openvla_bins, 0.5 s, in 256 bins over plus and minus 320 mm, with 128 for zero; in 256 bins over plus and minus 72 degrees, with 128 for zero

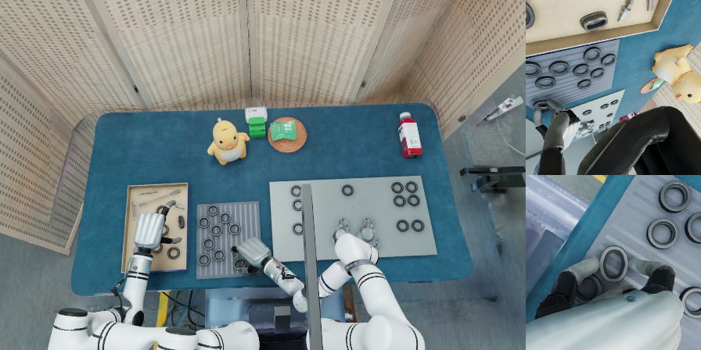R -77 305 1291, -34 55 76, -58 -76 29, 37, tips 23 97 117, 18 128 142, -2 80 88, -16 86 79, -35 85 78. L -283 147 1190, 59 -15 79, -16 -98 -7, 102, tips -9 63 143, -4 154 153, 10 74 84, 22 85 73, 39 88 65. Camera 1342, 0 -36 -93

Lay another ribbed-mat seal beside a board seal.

130 123 121 128 129 129 80 128 128 128 128 128 128 128 128 128 128 128 128 128 128 128 128 128 128 128 128 128 255 128 128 128 128 128 128 128 128 128 128 128 128 128 128 128
